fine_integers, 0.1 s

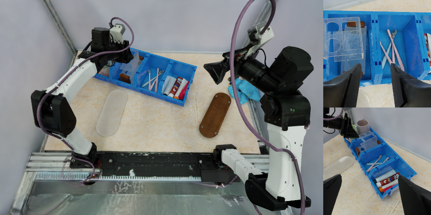R 218 -195 478, 78 62 -7, 62 -79 -5, 85. L 458 145 258, 78 -43 -46, -41 -90 15, 44. Camera -184 -14 874, 49 -1 -87, 1 -100 2
21791,-19489,47786,-19017,-6106,-17520,8500,45823,14547,25788,23916,-4053,13938,4391

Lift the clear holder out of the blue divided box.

21790,-19489,47788,-19017,-6106,-17521,8500,51827,14391,22970,25687,-3900,14037,3250
